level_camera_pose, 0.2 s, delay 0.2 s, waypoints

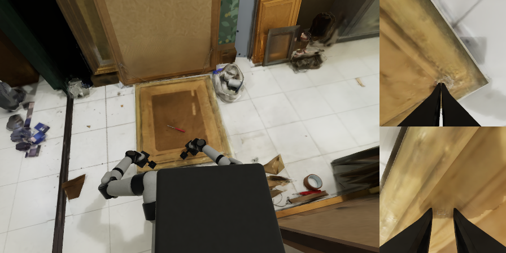R 9 1371 601, 1 100 0, -71 1 71, 28. L -337 1359 514, -1 100 0, -50 0 -86, 1. Camera 1417, -1 86 51, 100 1 0
R502843400501600500429501571028 L416840379499600500450500414001

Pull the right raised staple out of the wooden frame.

R503843400501600500430501571028 L416837379500600500449500414000
